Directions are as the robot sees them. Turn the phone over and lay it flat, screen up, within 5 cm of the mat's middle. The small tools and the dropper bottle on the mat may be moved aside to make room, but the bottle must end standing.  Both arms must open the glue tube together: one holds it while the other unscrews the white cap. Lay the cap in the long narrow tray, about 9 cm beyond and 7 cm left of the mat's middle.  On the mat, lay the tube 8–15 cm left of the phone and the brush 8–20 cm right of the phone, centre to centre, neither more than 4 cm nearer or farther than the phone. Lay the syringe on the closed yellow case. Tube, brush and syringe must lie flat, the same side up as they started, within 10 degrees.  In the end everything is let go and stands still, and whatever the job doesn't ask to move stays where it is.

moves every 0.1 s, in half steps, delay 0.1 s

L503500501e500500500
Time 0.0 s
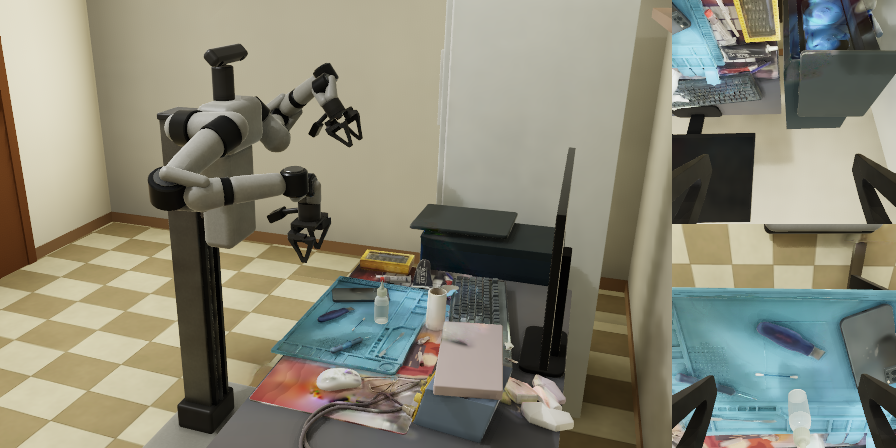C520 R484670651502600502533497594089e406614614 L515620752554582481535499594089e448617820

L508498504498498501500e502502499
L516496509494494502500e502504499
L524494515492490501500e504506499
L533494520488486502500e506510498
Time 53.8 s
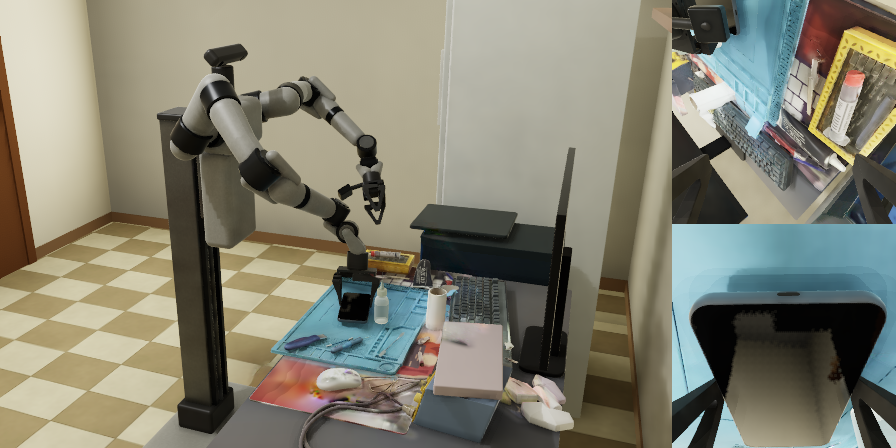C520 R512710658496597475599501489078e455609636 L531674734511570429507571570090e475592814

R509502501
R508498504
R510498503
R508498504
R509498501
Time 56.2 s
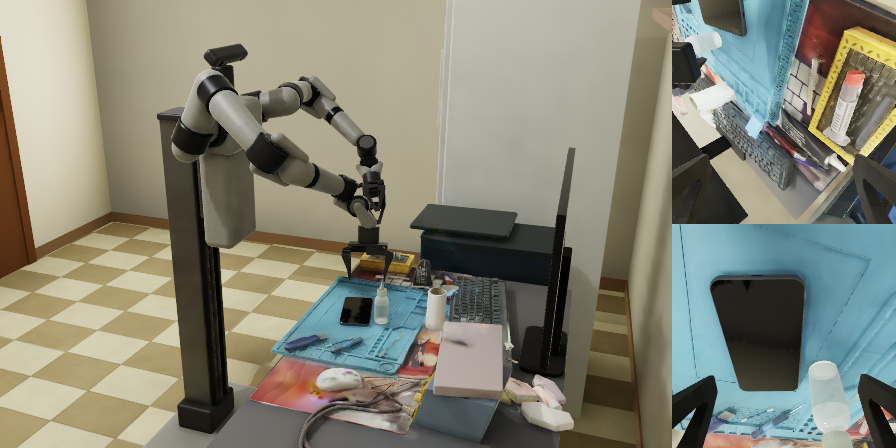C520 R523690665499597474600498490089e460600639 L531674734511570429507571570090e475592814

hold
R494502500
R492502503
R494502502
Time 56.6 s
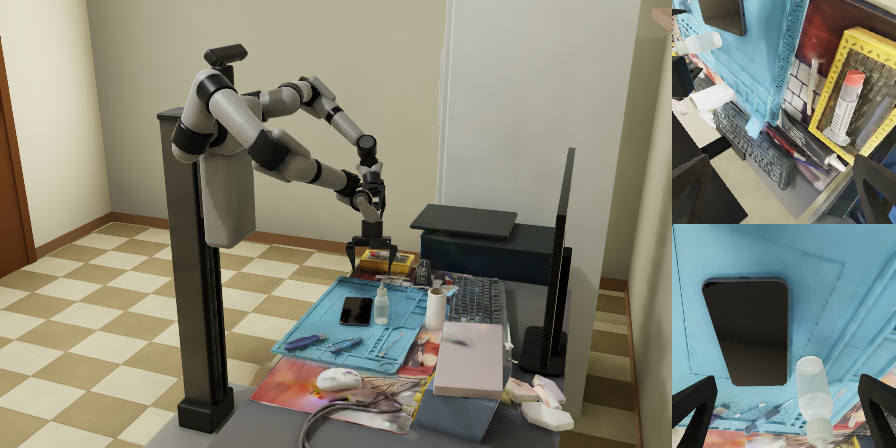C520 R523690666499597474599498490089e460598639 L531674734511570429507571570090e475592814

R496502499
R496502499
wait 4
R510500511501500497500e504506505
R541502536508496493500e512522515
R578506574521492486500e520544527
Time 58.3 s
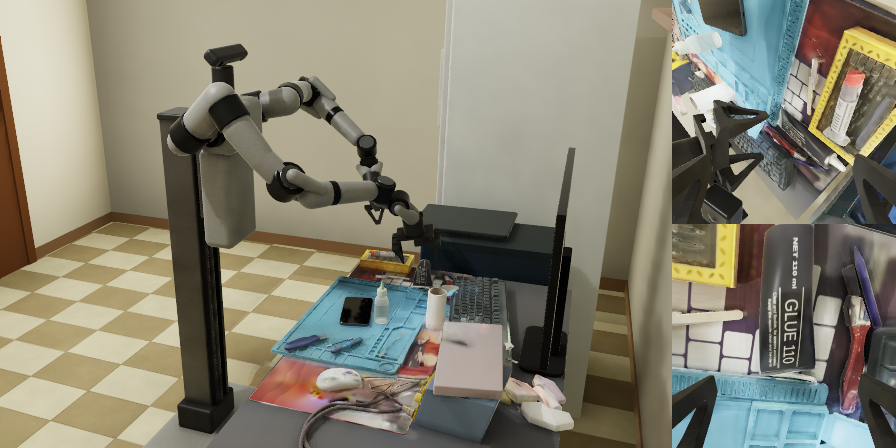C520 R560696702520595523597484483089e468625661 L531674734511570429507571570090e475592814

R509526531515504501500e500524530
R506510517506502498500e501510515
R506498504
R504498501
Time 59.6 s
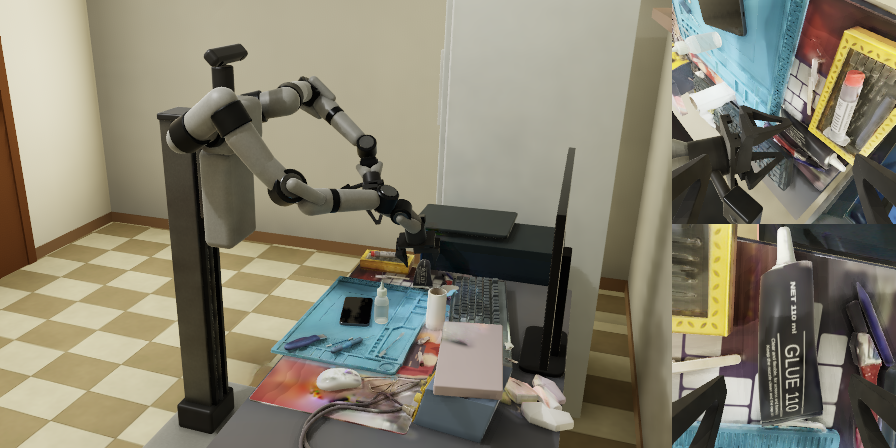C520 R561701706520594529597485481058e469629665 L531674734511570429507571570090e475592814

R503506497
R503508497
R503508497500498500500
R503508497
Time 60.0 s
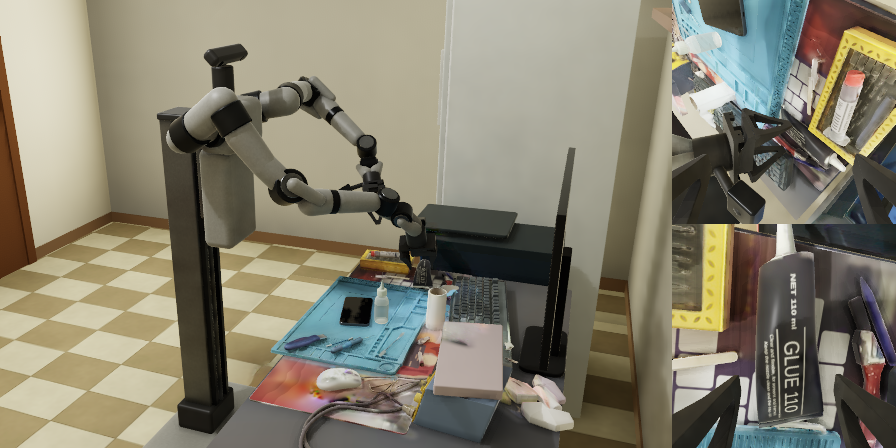C520 R561702705520594529597485482058e469629666 L531674734511570429507571570090e475592814

R503506497
R503504503
R504506505
R504508505
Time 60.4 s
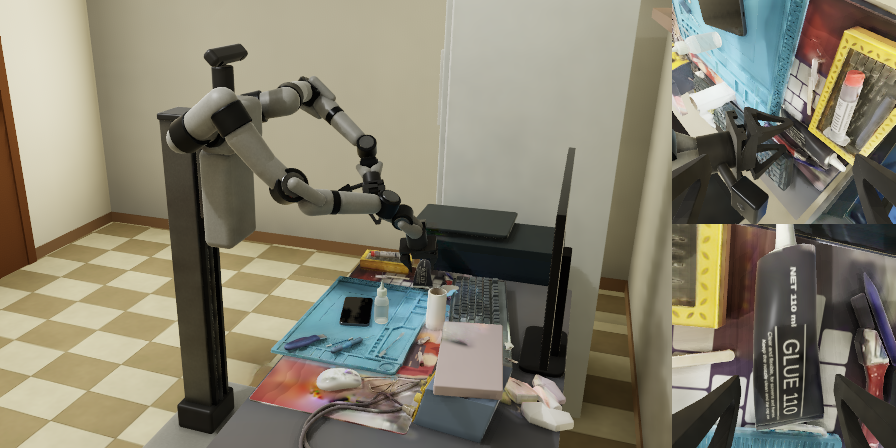C520 R562704705520594529597485482058e469629667 L531674734511570429507571570090e475592814

R503508503
R501508504
R502508506
R504508505
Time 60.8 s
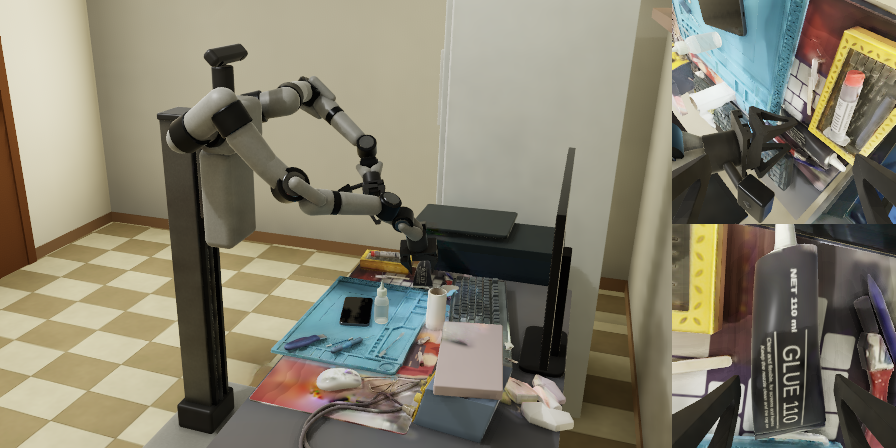C520 R562706705520594529597485482058e470628669 L531674734511570429507571570090e475592814

R504506505
R502506506
R502508506
R503510503
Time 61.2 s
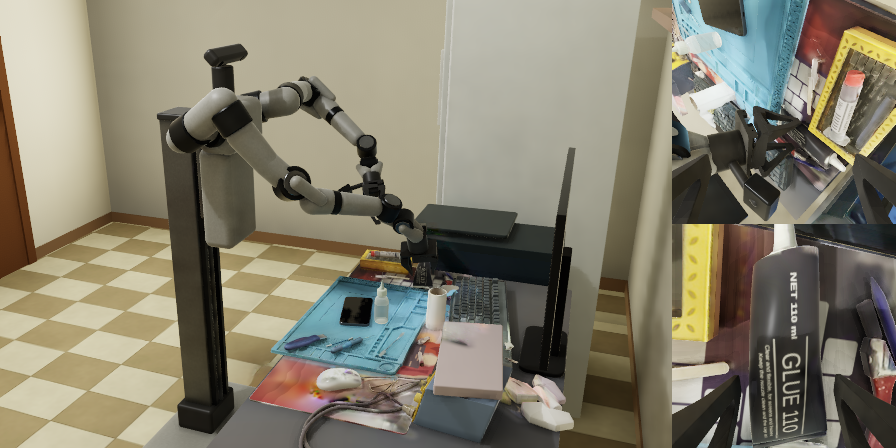C520 R563707706520594529597485482058e471628671 L531674734511570429507571570090e475592814

R502508506
R502506506
R503506508
R501508504
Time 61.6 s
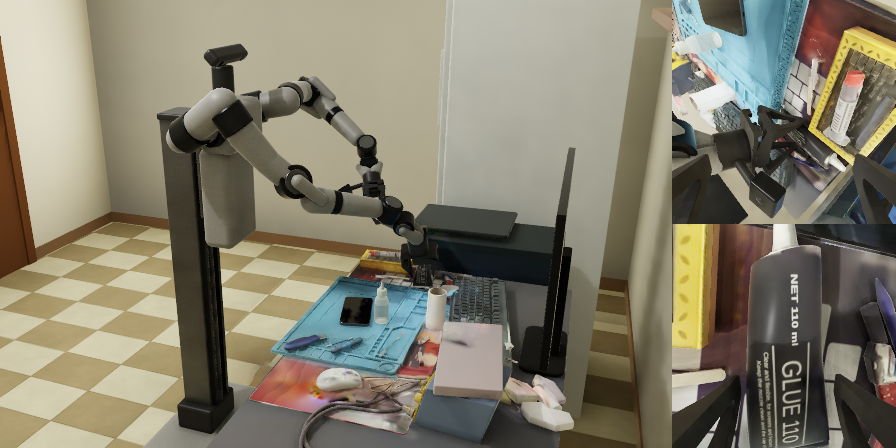C520 R563709706520594529597485482058e472627673 L531674734511570429507571570090e475592814

R502508506
R502506506
R502506506
R502506506
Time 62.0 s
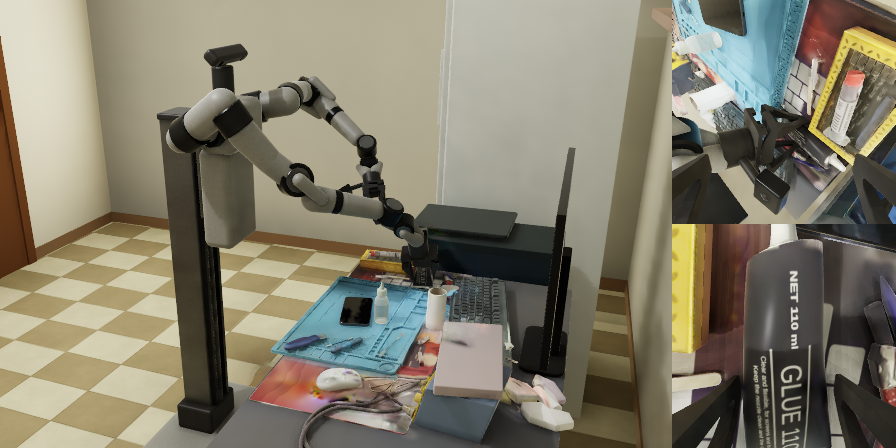C520 R564710706520594529597485482058e473626675 L531674734511570429507571570090e475592814

R499506504
R500500500
hold
hold
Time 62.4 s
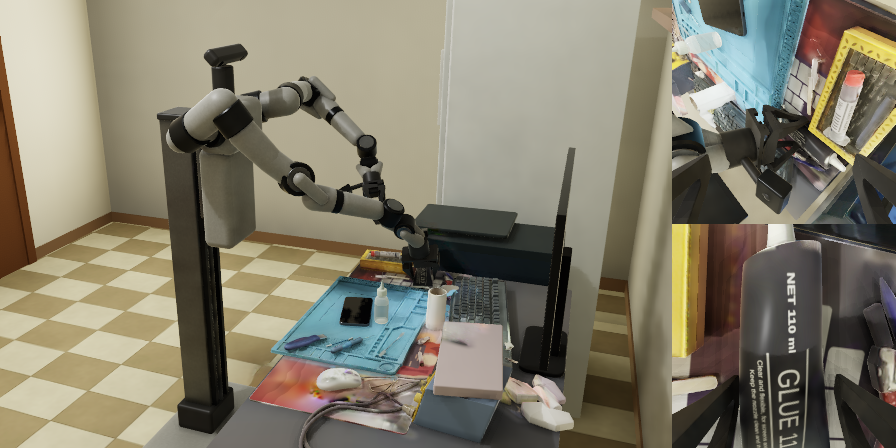C520 R564711706520594529597485482058e473626676 L531674734511570429507571570090e475592814

hold
R500500500500500500460 L500500500500500500460
R499500498500500500460 L500500500500500500460
R502500499500500500460 L500500500500500500460
R499502498498500501460 L500500500500500500476
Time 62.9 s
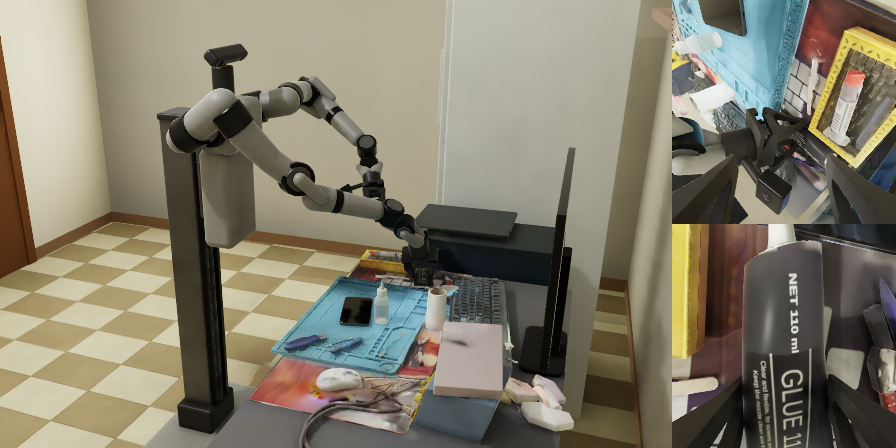C520 R564711706520593530597485482049e473626676 L531674734511570429507571570039e475592814

R499500498498500501460 L500500500500500500492
hold
hold
hold
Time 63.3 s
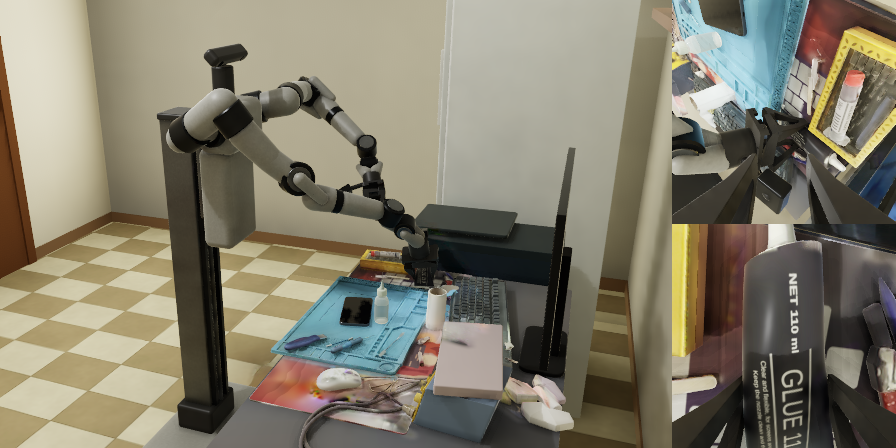C520 R564711706520594529597485482049e473626675 L531674734511570429507571570031e475592814

hold
R500488500
R500478500
R501470496
R507462489
R509460495502500495490
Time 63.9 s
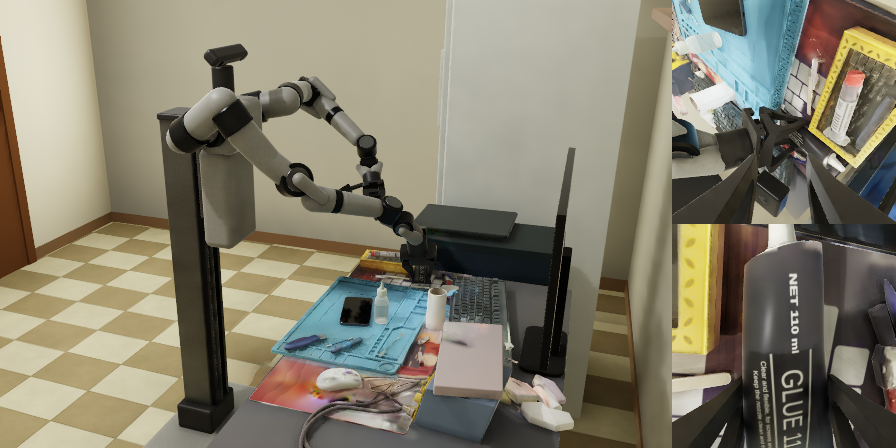C520 R562707707519594529597486482049e472627672 L531674734511570429507571570031e475592814

R507464495
R504476494
R501476491504496494490
R498470490509492490490
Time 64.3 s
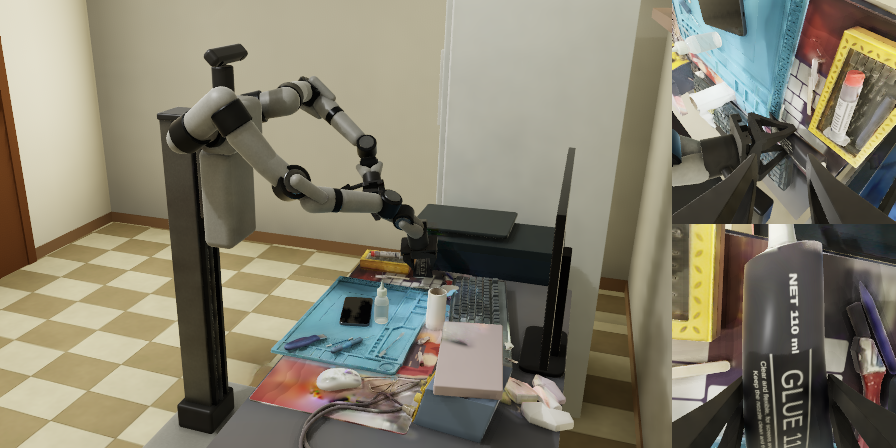C520 R563702706521593531597484482049e470628667 L531674734511570429507571570031e475592814

R496470482509492490490
R495486485504496494490
R491488488506494494490 L500496489498502494500
R490484489509492490490 L503492478497504486500
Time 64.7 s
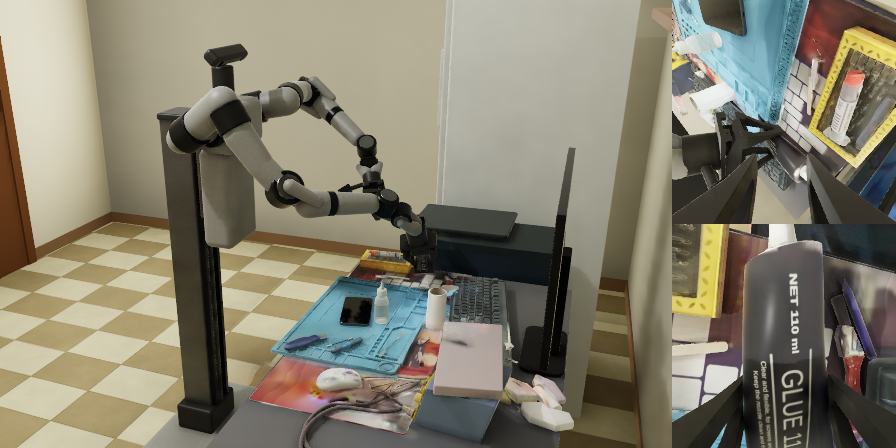C520 R562698703525590536597479485049e466630659 L531674734512569429509570570031e475592814

R488482479510492488490 L502490471496506482500
R488486472510494488490 L501492472496506482500
R492492484506496494490 L498496484497502491500
R495488485505496492490 L496498482497502492500
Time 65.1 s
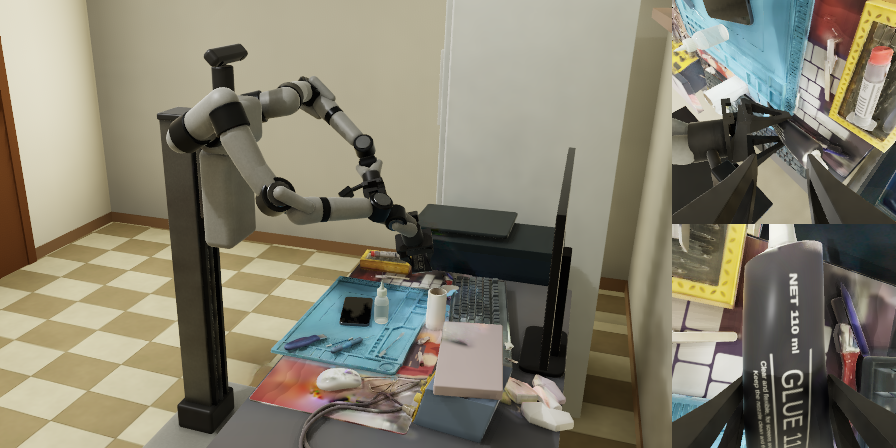C520 R559696699528586542596474489049e461632652 L533670729518566427520570569031e475592814

R495478485510494488490 L496498478498504488500
R492476477512494487490 L497496474497506486500
R491484469510494488490 L497496474497504486500
R493486479509494490490 L496498478496502489500
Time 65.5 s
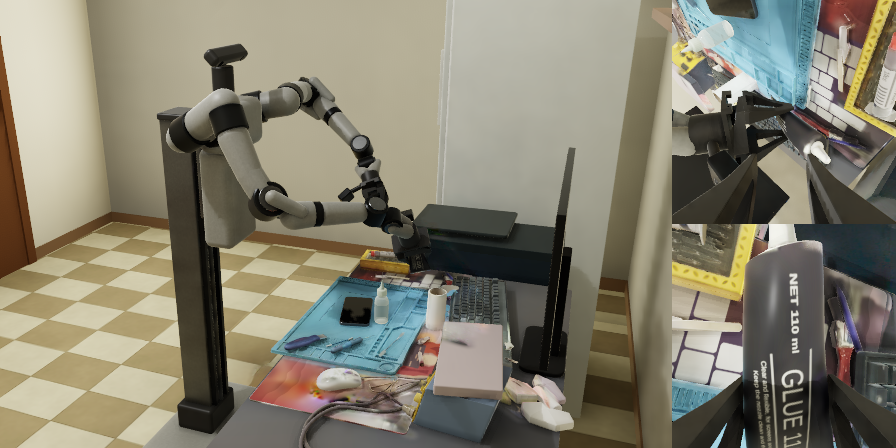C520 R557693697532581549594468492049e457633647 L533669725523564427529568568031e475593814

R495482481509496490490 L494498477497504491500
R493476481510494488490 L498498475498504488500
R492476477512494485490 L497494469496504484500
R491478474510494486490 L498496471496504484500
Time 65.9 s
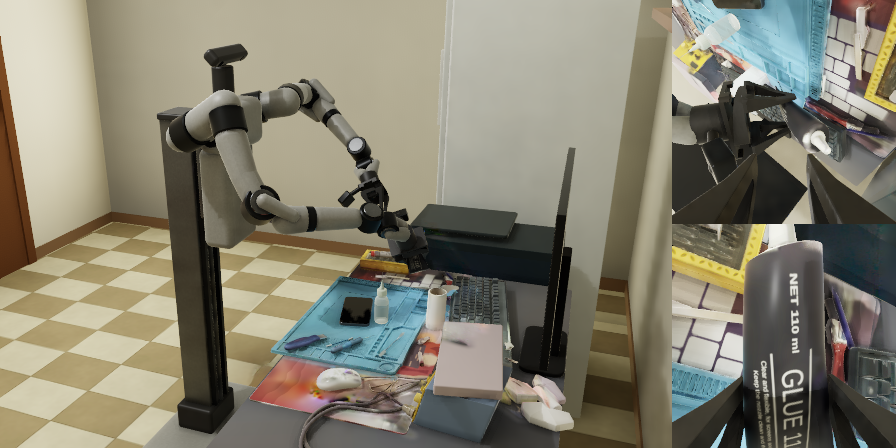C520 R555690693535575556592462494048e452634643 L533667720527560424538565565031e475594814

R494486483507496491490 L496504482497502492500
R496482482507496491490 L498502482499502492500
R494476483510494488490 L500498477497504486500
R493476475512494487490 L498496471496504484500
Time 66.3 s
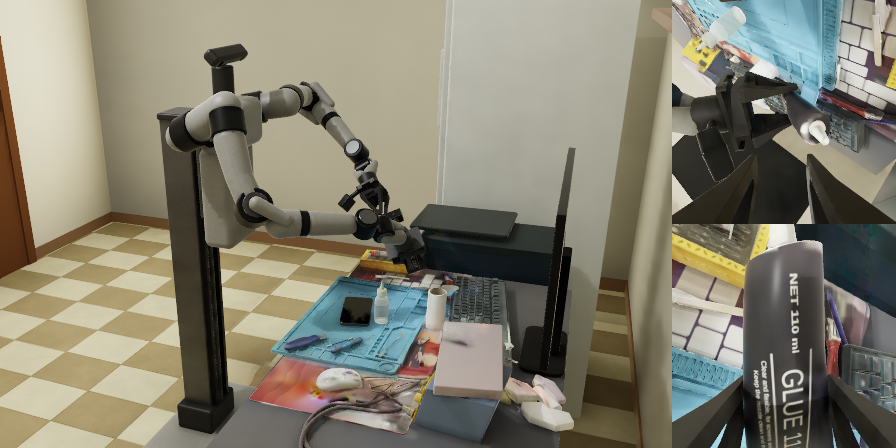C520 R553687690536570561590457496048e449635640 L534666716530556423546562563031e475597814

R492478473510494488490 L498496471496504484500
R494484483507496491490 L499498479498502490500
R494486483507498491490 L500500481499502492500
R494484483509496490490 L502500482498502490500e505506492
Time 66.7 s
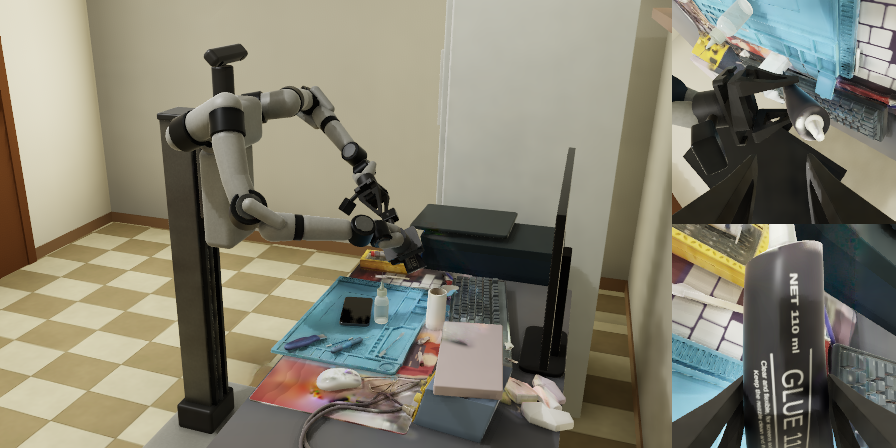C520 R551685687538564566587451497048e446635637 L533665712532553421554558561031e476600813

R494482479509496490490 L501496478496502489500e505506492
R496482482507496491490 L507492483498502488500
R496486482505496492490 L514486484498502488500
R494488483506498494490 L505494485498502490500
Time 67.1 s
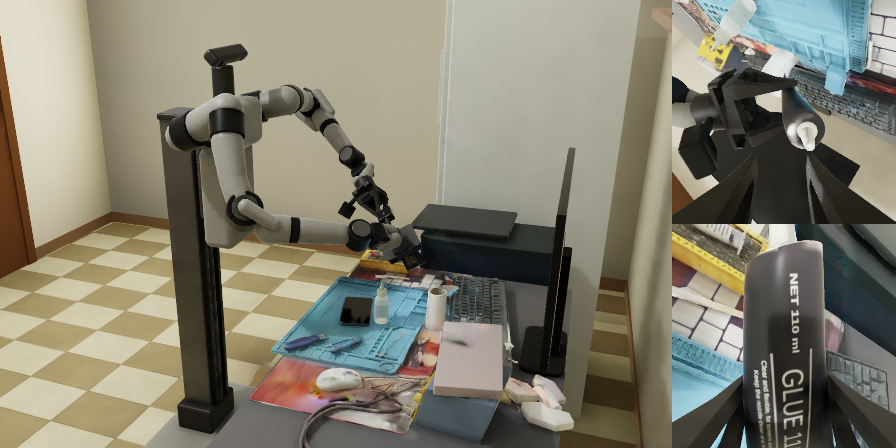C520 R550682685539559571584446499048e444635636 L533665708534549420559555559031e476601813

R496488482506498494490 L503496486499502492500
R496488484506498494490 L504498488497500492500
R499488485506498494490 L504498488497500492500
R498490488506498494490 L504498488500500494500
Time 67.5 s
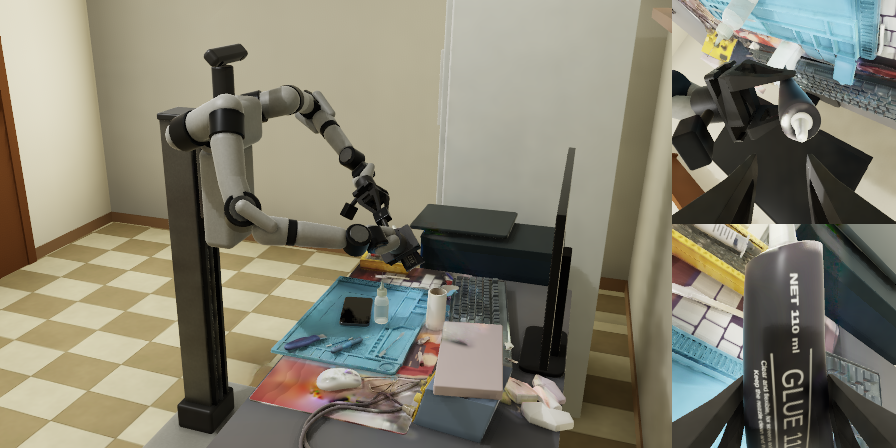C520 R549680682539555574582443499048e443636635 L533663706535546418564552557031e477603812

R498490488505500496490 L502500489501500496500e506500494
R498490490505500496490 L502498489498500494500e508496493
R498488488504498494490 L505496492498500494500
R498488488504498494490 L508496493500500494500
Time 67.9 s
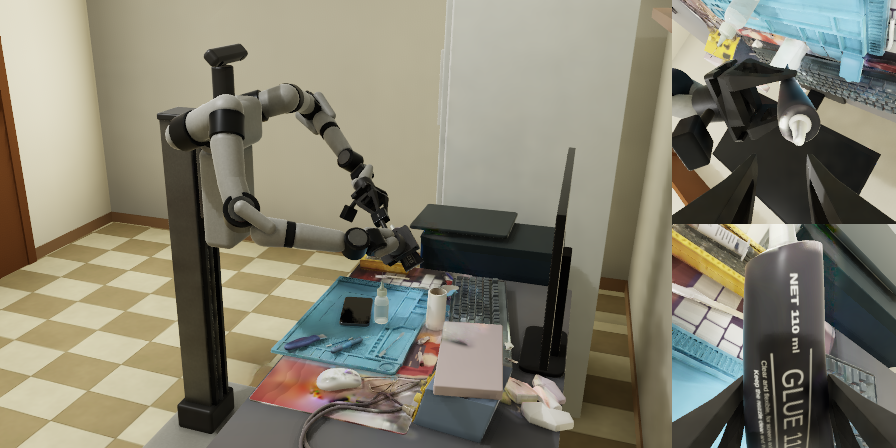C520 R548679681539552576581441498048e443636635 L533663704536544418566550556031e477603811

R498490488504498494490 L505498492500500494500
R498492488505498496490 L505498490498500494500
R498490488505500496490 L505500490498500494500
R498488490504498494490 L504500492500500494500
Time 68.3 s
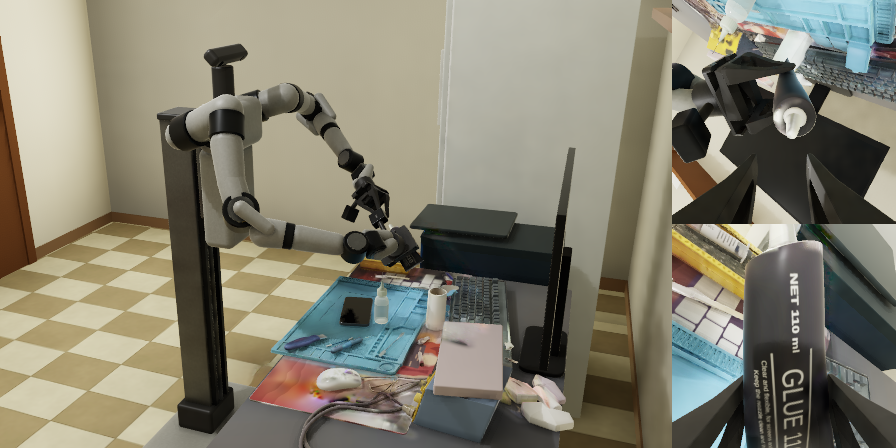C520 R547679679539549578580440498048e443636635 L533661702537542417569548554031e478604811

R498490490504498494490 L504502494500500494500
R500490489 L505504496
R501492496 L503506497e504498494
R501494497 L503508501e505494496
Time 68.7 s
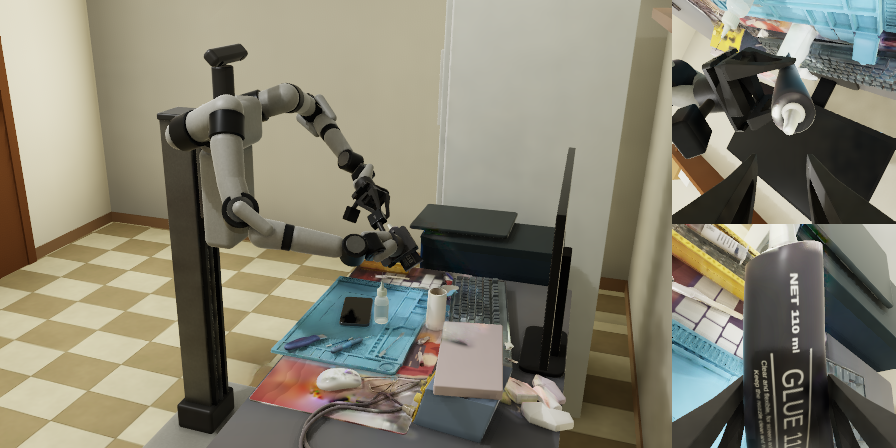C520 R547678678540547579579438497048e443636635 L533661701538540417571546554031e478605810

R501494497 L504502501
R502492499 L508498499
R501494497 L506500500
R501496497
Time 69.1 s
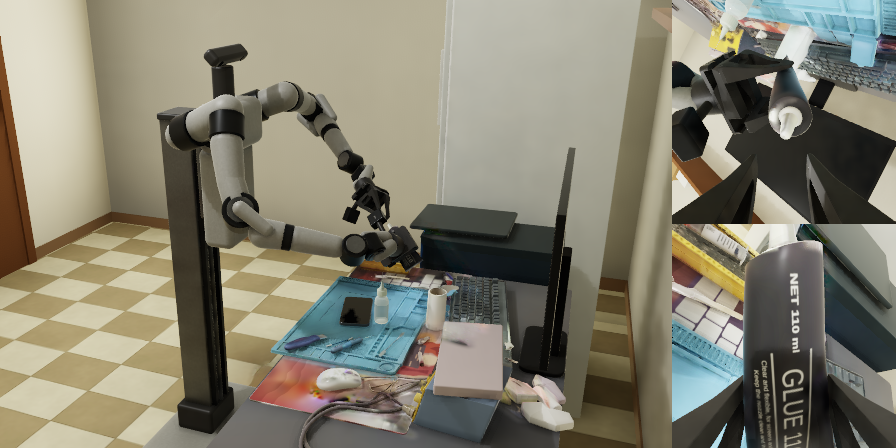C520 R547678678540547579579438497048e443636635 L534661701538541417570546554031e479605810

R500496500
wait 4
L505508490
L511514477
L509516471
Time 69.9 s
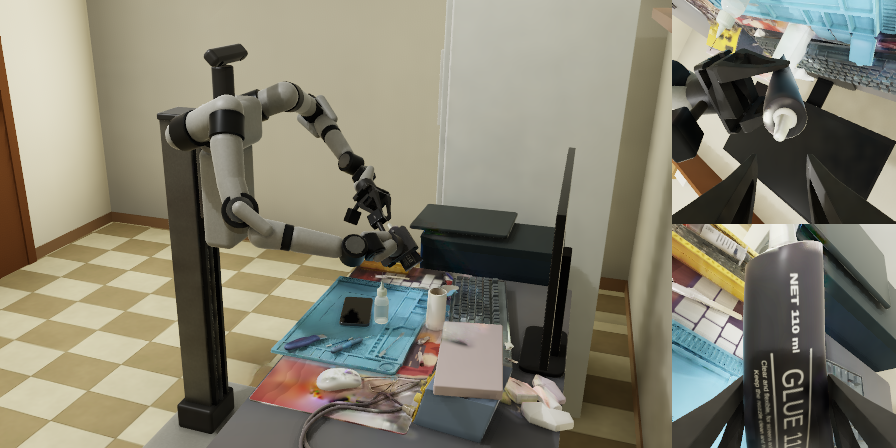C520 R547678678540547579578438497048e442636635 L535663699538540417570546555031e479607809

L506514475
L508510480
L505508490
L503506490
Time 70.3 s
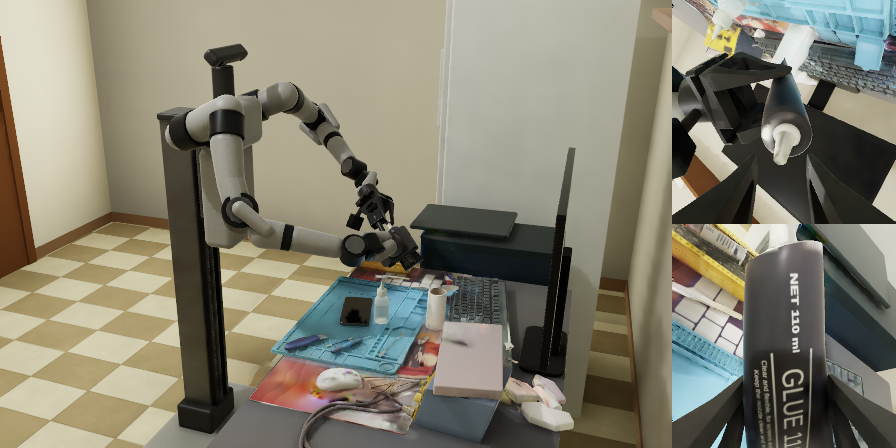C520 R547678678540547579578438497048e442636635 L536665695538540416570547554031e481612806

L504508492
L505508492
L504506492
L505506492
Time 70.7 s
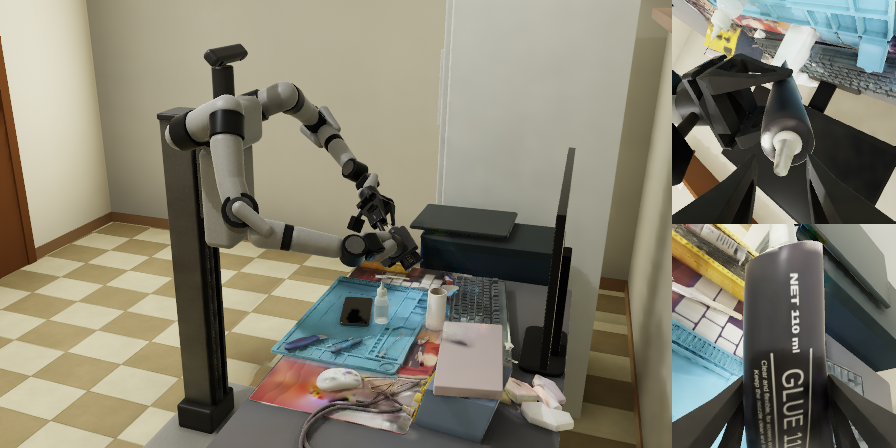C520 R547678678540547579578438497048e442636635 L537666693538540417570547554031e482614805

L505506490
L502504495
hold
hold
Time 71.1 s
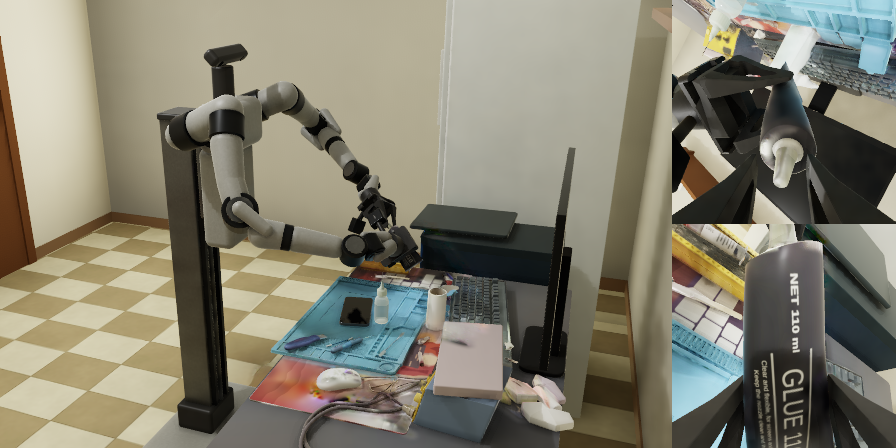C520 R547678678540547579578438497048e442636635 L537666692538540416570547554031e482615804

hold
L501502502502500499470
L500500500500500500470
L500500500500500500485
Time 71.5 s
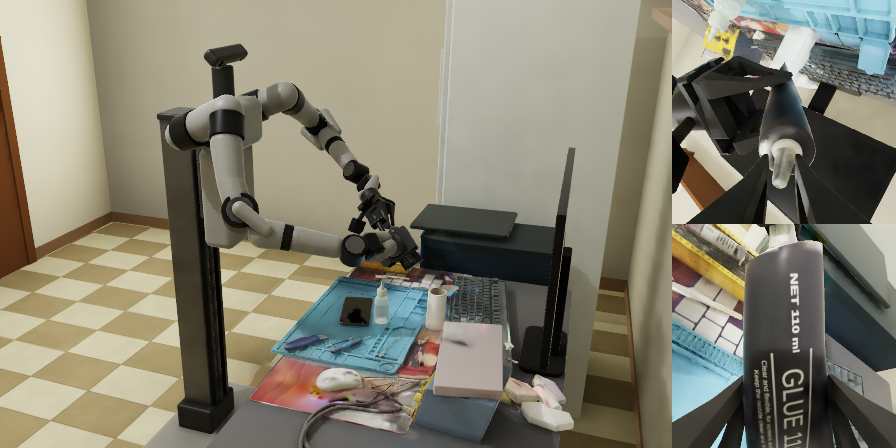C520 R546678678540547579579438497048e442636635 L538667692538540417570546555012e482615804

L500500500500502500489
L500500500500502500489
L500500500500500500489
L500500500482482538490
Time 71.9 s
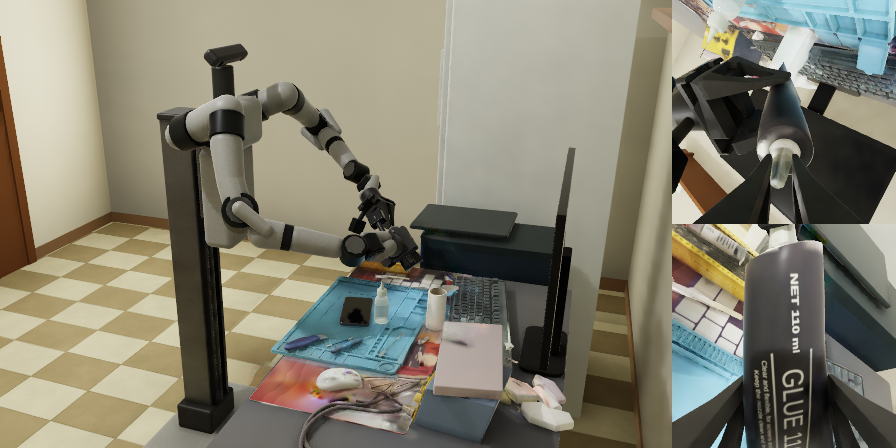C520 R546678678540547579579438497048e442636635 L538667692538541417570546554012e482616804

L498498501464462577490
L499500503457454592490
L498498501457454592490
L498498501457456592490
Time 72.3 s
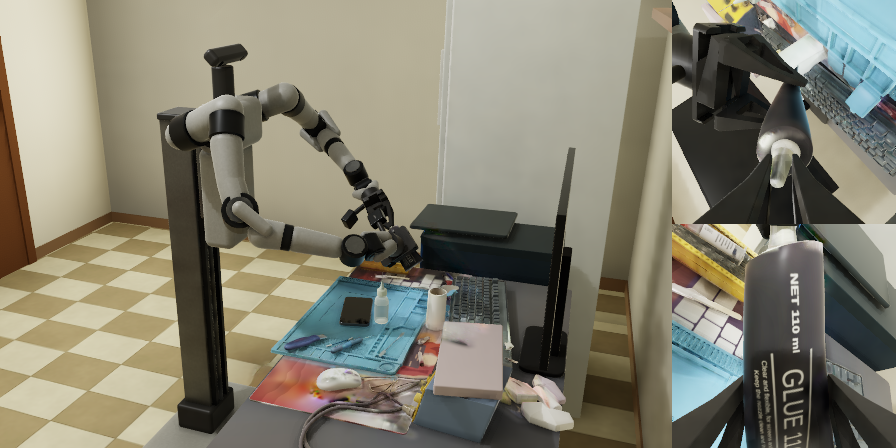C520 R547677678540547579579438497048e442636635 L538666692538540416512587547012e481617804

L498498501457456592490
L498498501457454592490
L496498501458454591490
L496502501459456593490
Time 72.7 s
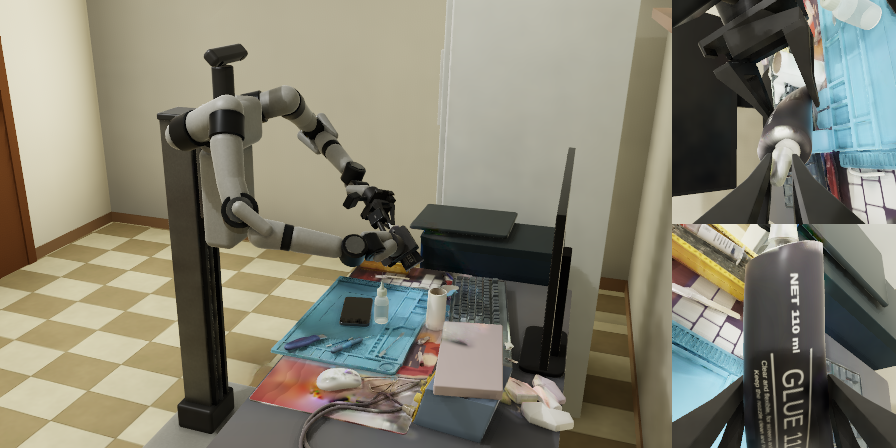C520 R547677677540546579578438496048e442636635 L538665692538539416442581510012e479620805

L496502501457456594490
L497502503459454593490
L497502503458454591490e501504497
L499504503458454591490e503502497
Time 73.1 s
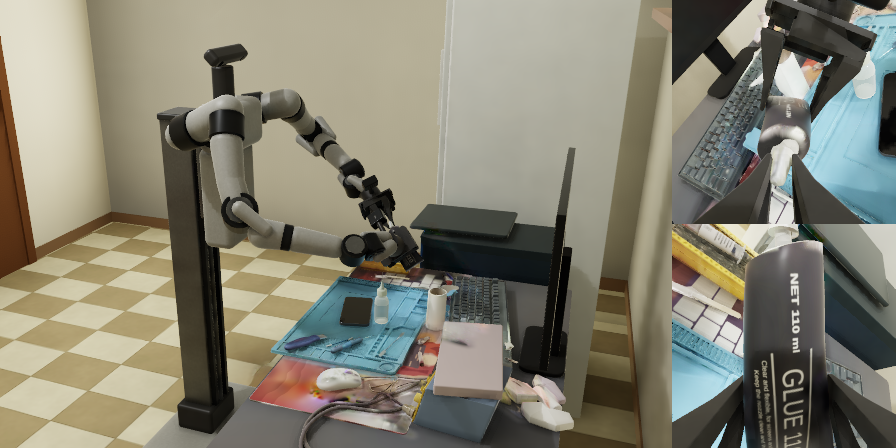C520 R547677677540547579578438496048e442636635 L538665693539539416408522468012e478622805

L501502502458456591490
L498504501459456593490
L496502499459456593490
L491504499469470568490
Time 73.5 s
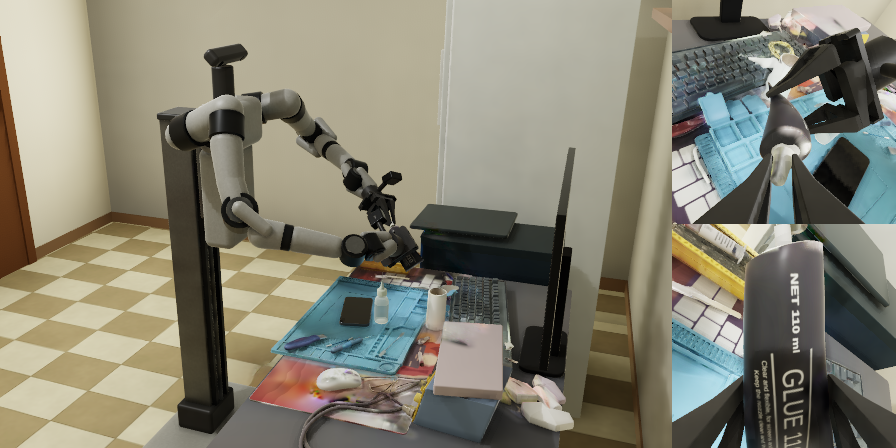C520 R547677677540547579579438497048e442636635 L538664694539539417432451445012e478624805

L493508505481480543490
L496508506492490520490e503486503
L498506505498496507490e505484502
L499504503
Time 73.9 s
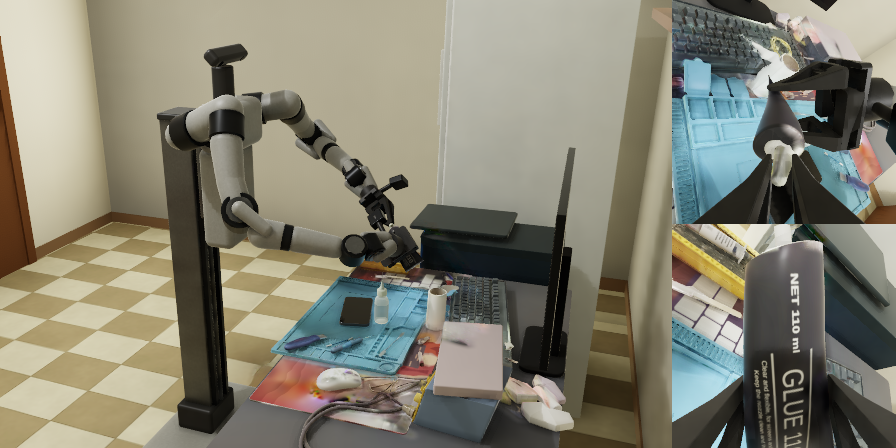C520 R547678677540547579579438497048e442636635 L537665694539539417448435445012e477625805

hold
hold
hold
hold
R504504492 L495498508
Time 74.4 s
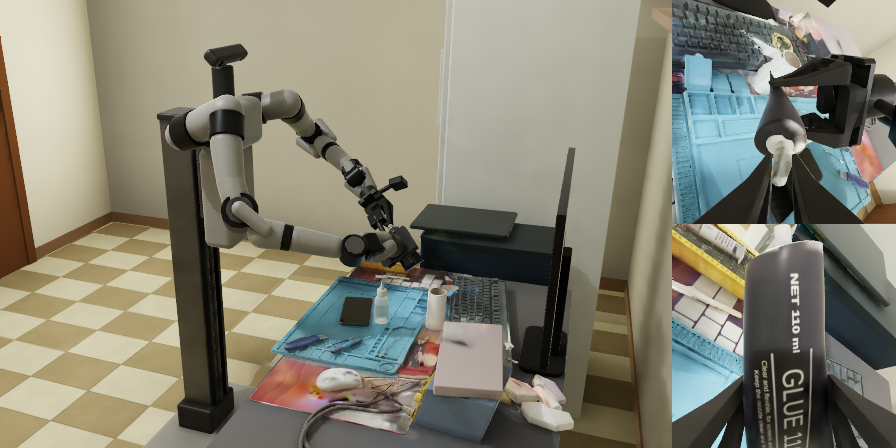C520 R547678677540547579579438497048e443636635 L537665694539540417448435445012e477623805

R506508487 L493494515
R501516491492492501490 L489490517
R497514492485488501490 L488490515e501460515
R494508500483482500490 L486494516e503456514
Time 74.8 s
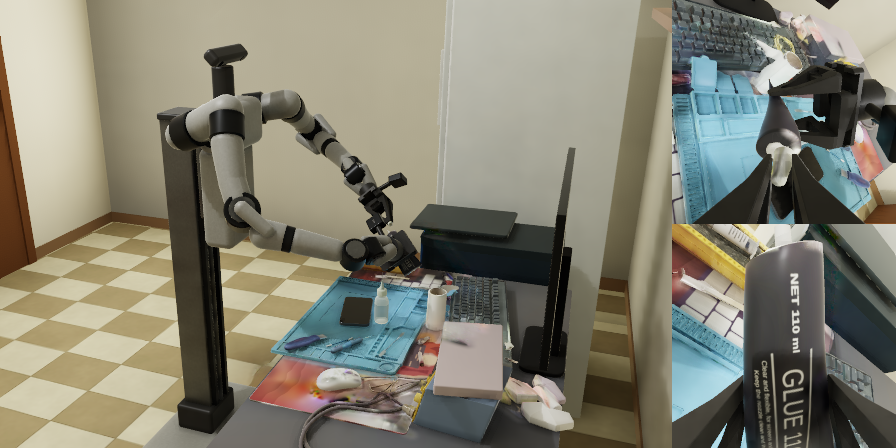C520 R545682677535551579579439504048e445636636 L537664697540539417448435444012e477619807

R488510507480478499490 L489492517
R491508505483484500490 L495488510
R490510508483484500490 L490488508
R486514509479478501490 L490488512
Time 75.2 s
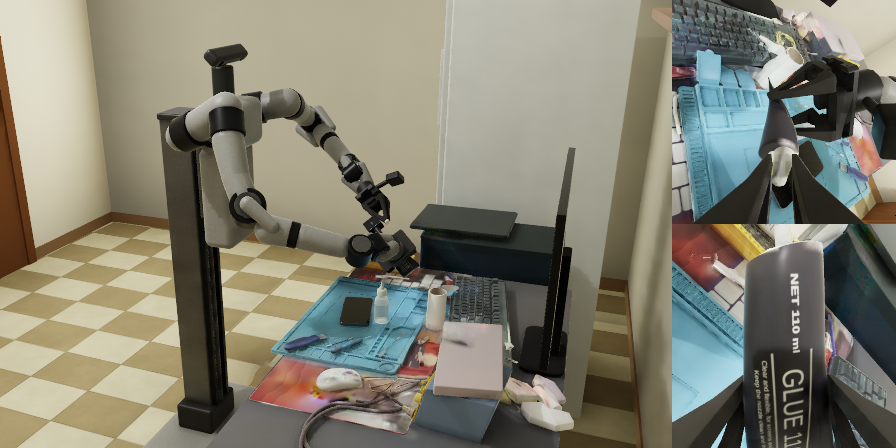C520 R542684678525561575578441522048e448633637 L535663700539540417449435444012e477613810

R488512509482480502490 L491490512e502462506
R490508508483482500490 L493492511e503460503
R488514509478480499490 L491490512
R488514507481482500490 L498490513
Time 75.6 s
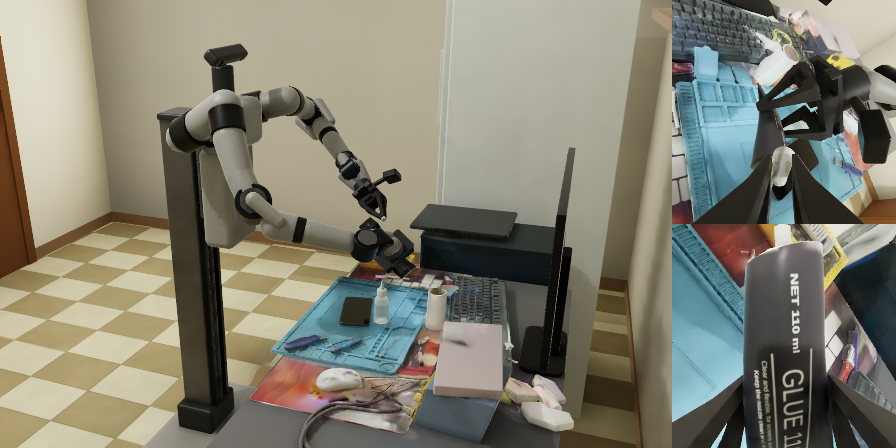C520 R539688679514571569574446541048e451631638 L534662703539540417449435444012e477607811

R488512509484482502490 L493492511
R488514507479478501490 L490490508
R490512508481480500490 L490492508e499466503
R491510510483482500490 L491490510e500464500
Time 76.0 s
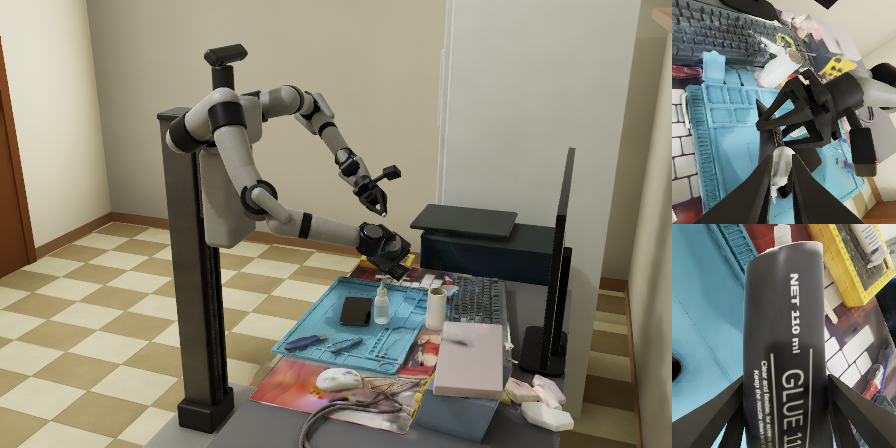C520 R536692681504580560567453557048e454629639 L532661705539540417448435445012e476602812

R486514507479480501490 L497488514
R486514507482482502490 L501488515
R490512508482482502490 L493494505
R489514504479480501490 L495494498
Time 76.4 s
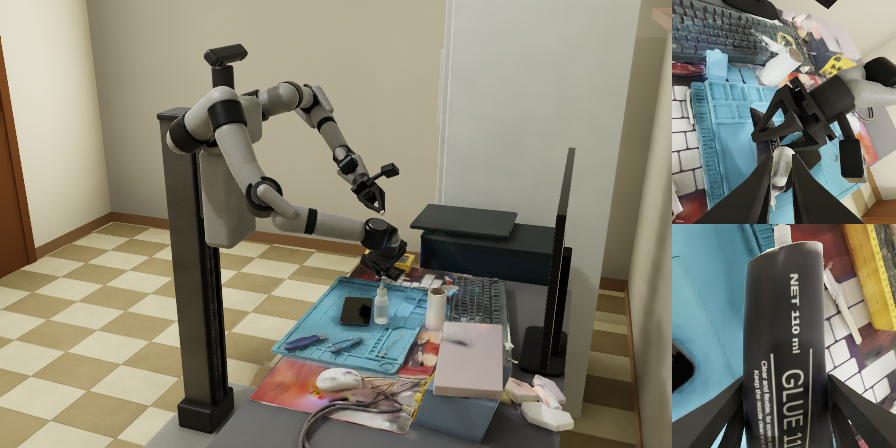C520 R532695682495587549560463571048e456628641 L532660708539540417448435444012e476598812

R490512508483480500490 L496496495
R490510508483482500490 L496496495
R489512504481484500490 L494496496e504484494
R489512506483484500490 L494496496e504484492
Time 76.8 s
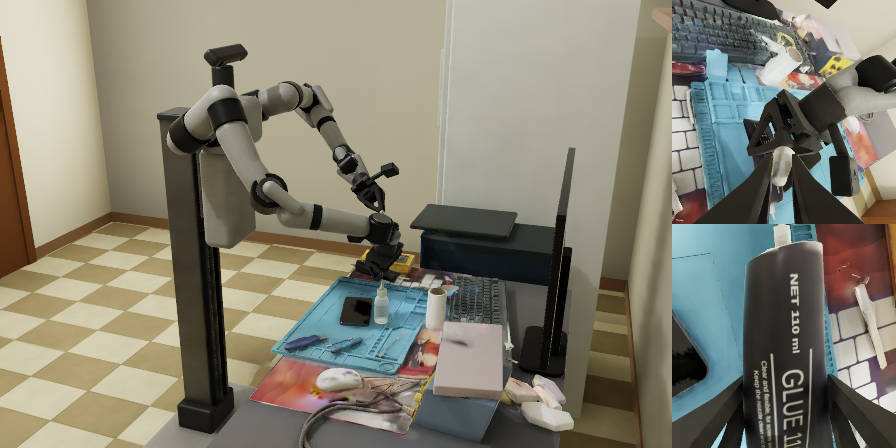C520 R528699683488592536550474583048e459627644 L531660708539540417449435444012e476597812

R498502505491488499490 L506494498
R502500506493490498490 L505494496
R503506501489490500490 L491508499
R497514499488490502490 L491508499
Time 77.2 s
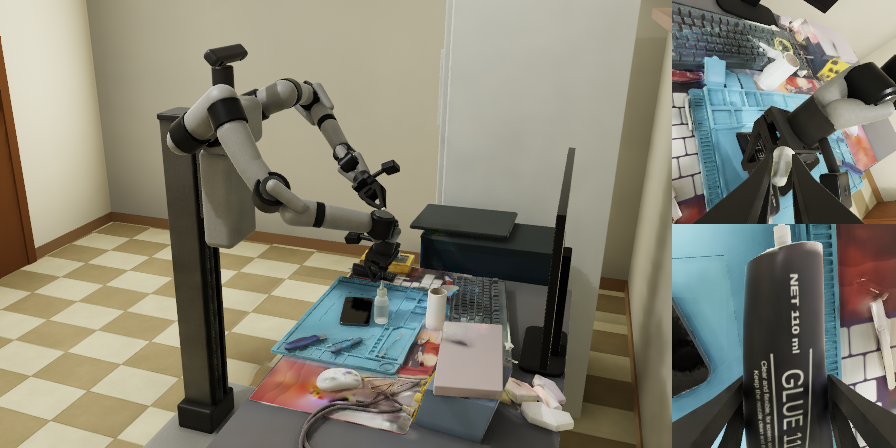C520 R528700685486595529543479588048e460626646 L532659707539540417448435444012e476595812

R498512501490492502490
R501508502494492500490
R503504501496494499490 Le504486492
R503504501 Le504486492
